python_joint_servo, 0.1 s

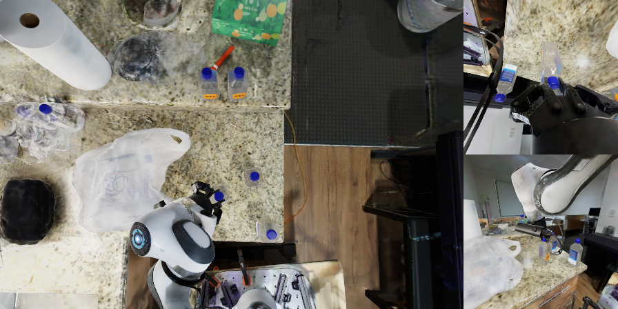R joints 15 -15 11 -144 -32 122 116, 424 98 170, 17 -46 -87, 94 35 0, 31. Camera 449 68 1091, 11 -3 -99, -9 -100 2
arm.servo_j([0.270, -0.264, 0.197, -2.511, -0.565, 2.137, 2.022])
arm.gripper.move(0.031)

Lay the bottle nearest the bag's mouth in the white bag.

arm.servo_j([0.259, -0.242, 0.205, -2.495, -0.574, 2.135, 2.025])
arm.gripper.move(0.000)
